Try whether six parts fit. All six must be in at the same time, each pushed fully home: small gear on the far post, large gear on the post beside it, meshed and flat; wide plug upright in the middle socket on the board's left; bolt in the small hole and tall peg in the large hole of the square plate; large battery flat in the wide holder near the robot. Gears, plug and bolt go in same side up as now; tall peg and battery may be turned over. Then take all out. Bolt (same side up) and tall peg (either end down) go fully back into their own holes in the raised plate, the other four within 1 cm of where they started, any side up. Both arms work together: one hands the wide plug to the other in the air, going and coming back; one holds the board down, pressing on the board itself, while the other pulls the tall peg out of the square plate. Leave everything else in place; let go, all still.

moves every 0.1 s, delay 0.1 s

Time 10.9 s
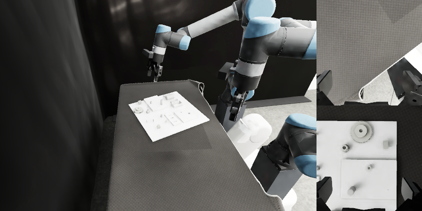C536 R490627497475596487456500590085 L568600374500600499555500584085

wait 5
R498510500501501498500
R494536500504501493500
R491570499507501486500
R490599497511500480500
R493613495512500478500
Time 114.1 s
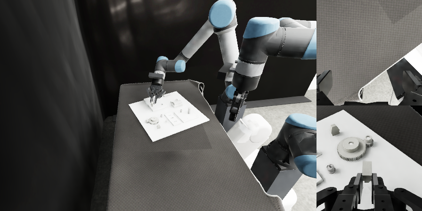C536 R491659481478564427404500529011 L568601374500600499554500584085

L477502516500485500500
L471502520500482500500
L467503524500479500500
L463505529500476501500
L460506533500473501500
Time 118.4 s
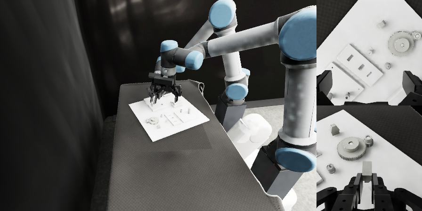C536 R491659481478564427404500529011 L511636450500600500407500537085

L433537572498493501500
L427547581497492501500
L437546571498493501500
L456536551498495501500
L473524531499497500500
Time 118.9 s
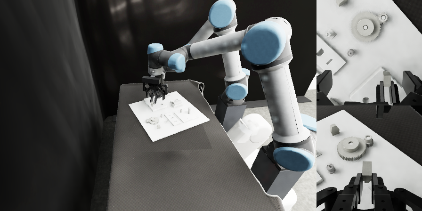C536 R491659481478564427404500529011 L495645469499600498405500531085

L486513516
L494507507
L497503503
L499502501
hold
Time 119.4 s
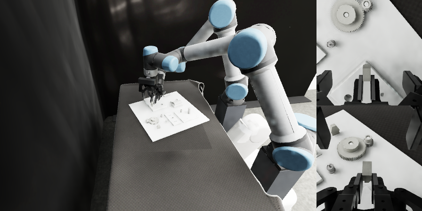C536 R491659481478564427404500529011 L489650475499600498404500529085

hold
hold
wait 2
L501503499500500500460
L501506499500500500460
L501509499500500500460
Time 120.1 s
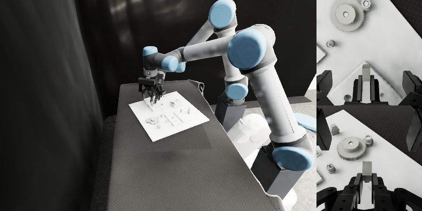C536 R491659481478564427404500529011 L489650475500600497404500529085

L501508499
L501509499500500500460
L501510499500500500471
L501510499500500500484
L501510499500500500485
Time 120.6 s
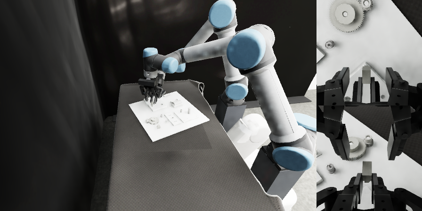C536 R491659481478564427404500529011 L489652475499600498404500529040

L501509499499500500495
L501509499
L501509499
L501508499
L501508499
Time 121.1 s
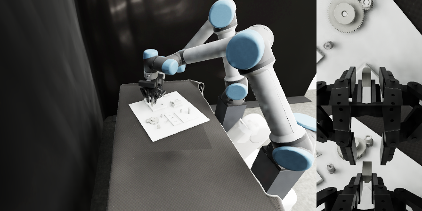C536 R491659481478564427404500529011 L490654475499600497404500529030

L501507499
L501507499
L501507499
L501507499
L501506499
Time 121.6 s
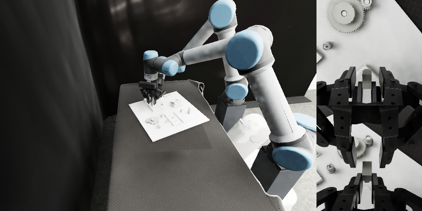C536 R491659481478564427404500529011 L490656475499600497404500529030

L501506499
L501505499
L500506499
L500505499
L500505499
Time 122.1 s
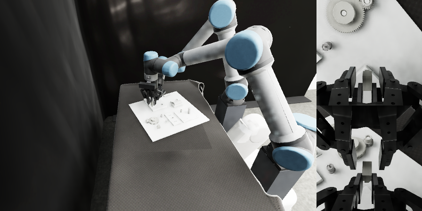C536 R491659481478564427404500529011 L490657475499600497404500529030

L500505499
L501506499
L501505499
L501504499
L501503499
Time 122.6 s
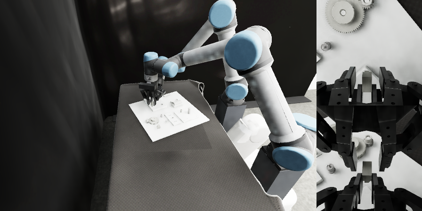C536 R491659481478564427404500529011 L490658475499600497404500529030

L500503499
L500502499
L500502499500499500470
L500501499500499500470
L500500500500500500470
hold
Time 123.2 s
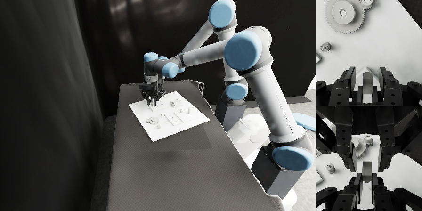C536 R491659481478564427404500529011 L490658474499600497404500529024

L500500500500500500482
L500500500500500500489
L500500500500500500489
L500500500500500500489
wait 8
R500500500500500500519
R500500500500500500519
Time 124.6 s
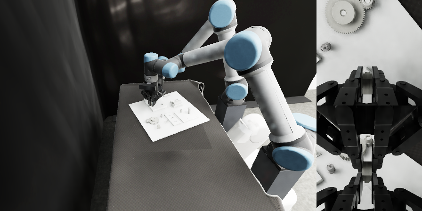C536 R491659481478564427404500529011 L490659474499600497404500529011

R500500500500500500519
R500500500500500500519
R500500500500500500510
hold
hold
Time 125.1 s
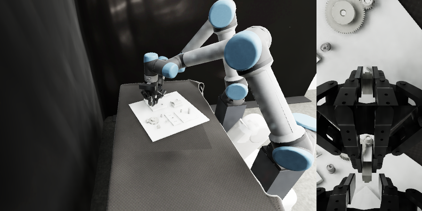C536 R491659481478564427404500529030 L490659474499600497404500529011

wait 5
L500496500
L500494500
L500491500
L499488500
L499486501
L498485501
L498486501
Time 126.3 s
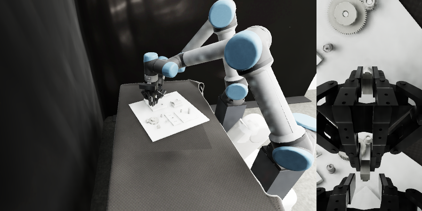C536 R491659481478564427404500529030 L490658474500600496404501529011

L498486502
L498486502
L498486502
L498486502
L498487501
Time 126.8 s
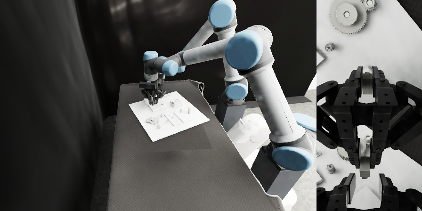C536 R491659481478564427404500529030 L490656474500600496404502529011

L498487501
L498487501
L498487502
L498487502
L498488502
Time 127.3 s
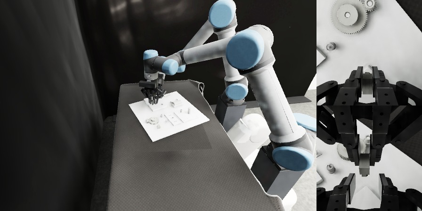C536 R491659481478564427404500529030 L490655474500600496404502529011

L498488502
L498488502
L498488502
L498488501
L498488501
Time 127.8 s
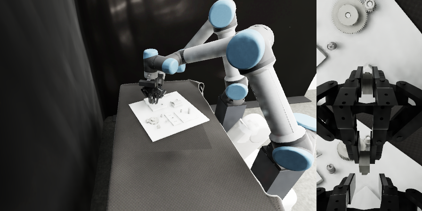C536 R491659481478564427404500529030 L490653474500600496404502529011

L498489501
L498490502
L498491502
L498491502
L498492501
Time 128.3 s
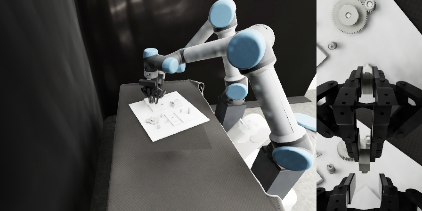C536 R491659481478564427404500529030 L490652474500600496404501529011

L499494501
L499496501
hold
hold
hold
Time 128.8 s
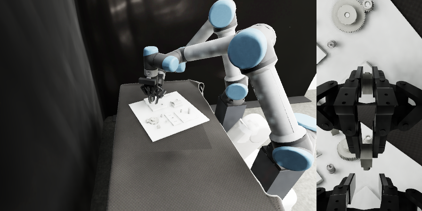C536 R491659481478564427404500529030 L490650474499600497404500529011

L500502499
L501502499
L501502499
L501502499
L501502499
L500502499
L500502500
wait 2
L502502499500502500490
L507505496500506500490
L514508492501513499490
L523510488501520499490
L531512483501528499490
L539514478501534499490
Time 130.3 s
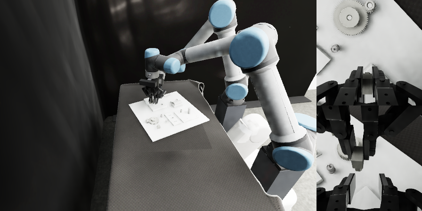C536 R491659481478564427404500529030 L493652472500600497407501537011

L546516475502539499490
L550518472502542499490
L552518470502543499490
L552518470502542499490
L548516471502538500490
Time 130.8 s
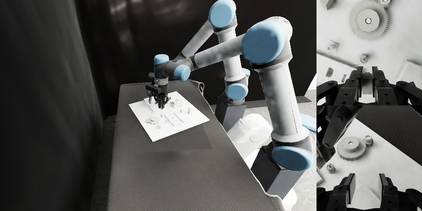C536 R491659481478564427404500529030 L506658464500600498429501570011

L541513475502532500490
L531509482501524500490
L521505488501516500490
L512502494501509500490
L507499498500505500490
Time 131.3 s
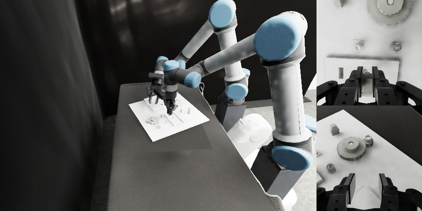C536 R491659481478564427404500529030 L517662457501600499453501588011

L503498500
L502498501
L501498501
L501498501
hold
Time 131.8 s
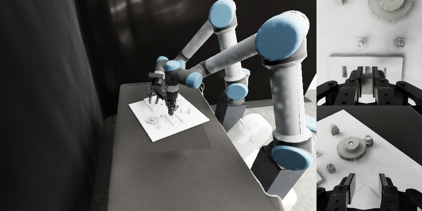C536 R491659481478564427404500529030 L518662457501600499456501590011

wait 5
L499503499
L499505499
L499507499
L500508499500500501490
L500509499
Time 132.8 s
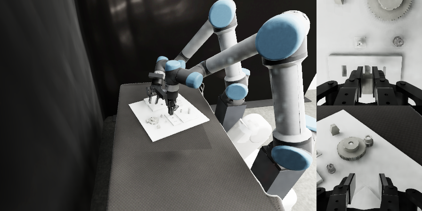C536 R491659481478564427404500529030 L518662457500600500456501590011

L500509499
L500510499
L500510499
L500510500
L500508500
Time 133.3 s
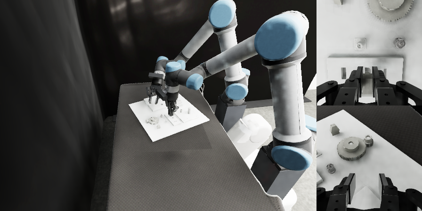C536 R491659481478564427404500529030 L518664457499600500456500590011

L500508500
L501507500
L501507500
L501507500
L500508499
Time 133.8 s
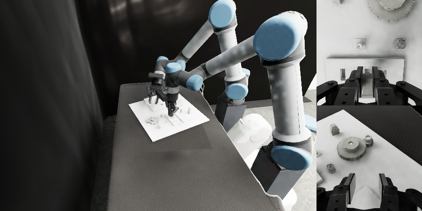C536 R491659481478564427404500529030 L518665457499600500456500590011

L500507499
L500507499
L500507499
L500507500
L500507500
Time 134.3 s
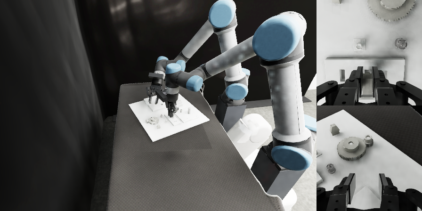C536 R491659481478564427404500529030 L518666457499600500456500590011

L500507500
L500507499
L501507499
L501507499
L501506499
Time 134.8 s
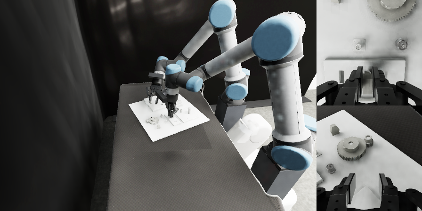C536 R491659481478564427404500529030 L518667457499600500456500590011

L500505500
L500505500
L500504500
L500504500
L500503500
hold
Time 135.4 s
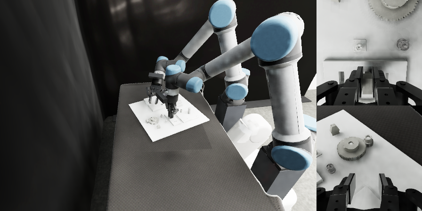C536 R491659481478564427404500529030 L518668457500600499456500590011

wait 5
L500501500
L500502500
L500503500
L500504500
L500504500
L500504500
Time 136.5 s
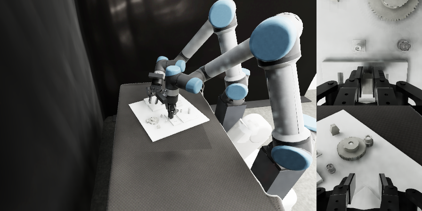C536 R491659481478564427404500529030 L518669457500600499456500590011

L500504500
L500503500
L500503500
L501502500499500501519
L501501500499500501519
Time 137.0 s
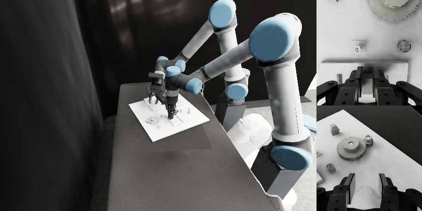C536 R491659481478564427404500529030 L518670457500600499456500590011

L501501500499500501519
L501501499500500500518
L501501499500500500512
hold
hold
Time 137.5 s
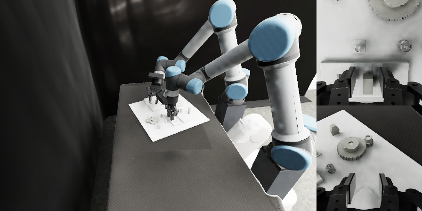C536 R491659481478564427404500529030 L518670457499600499456500590030

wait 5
L500495500
L500491500
L500486500
L499482500
L498481501500506506500
L497482502500512511500
L497483502499518516500
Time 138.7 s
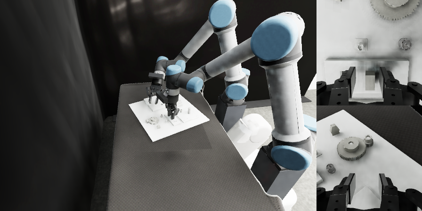C536 R491659481478564427404500529030 L519667456497600499458500591030

L497485502499522520500
L497485501499525522500
L497485501499526523500
L497485501499526523500
L497485501498526523500
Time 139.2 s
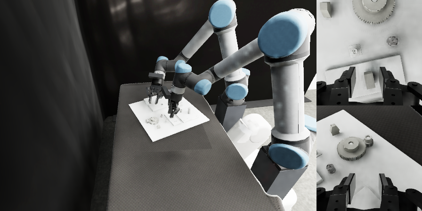C536 R491659481478564427404500529030 L518664457479598500479495598030

L498488501499520518500
L499490501499513512500
L499493501500508507500
L499494501500504504500
L499495501
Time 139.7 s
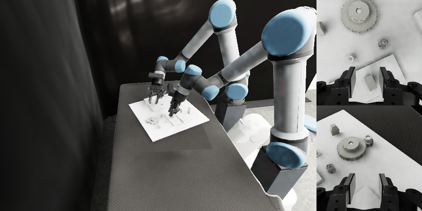C536 R491659481478564427404500529030 L517662457464593505498494600030

L499496501
L499497501
L500498501
hold
hold
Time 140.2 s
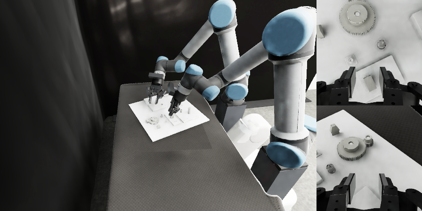C536 R491659481478564427404500529030 L517661457462592506500494600030

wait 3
L498501494500502501500
L497502489500504503500
L495502483500506505500
L494502479499507506500
L494502479499507506500
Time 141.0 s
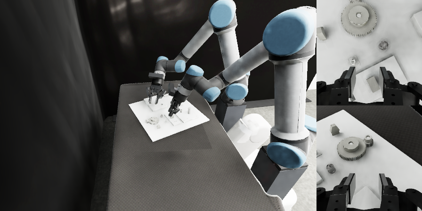C536 R491659481478564427404500529030 L517661455461592507503494600030

L494502478499507506500
L494503477499507507500
L494503476499508507500
L493503475499508507500
L494504478499507507500
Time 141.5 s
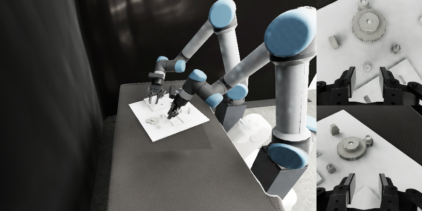C536 R491659481478564427404500529030 L515661449455589509511495599030

L494504478499507506500
L495505479499507506500
L495505479499507506500
L495505480499507505500
L496505481500506505500
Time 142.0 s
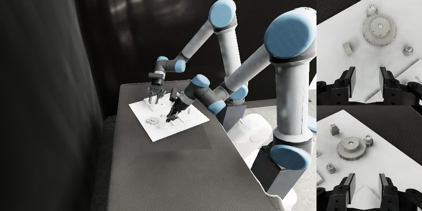C536 R491659481478564427404500529030 L513662443450585513518496598030

L496505483500506504500
L497504485500505504500
L497504487499504503500
L497504488499504503500
L498504488499503503500
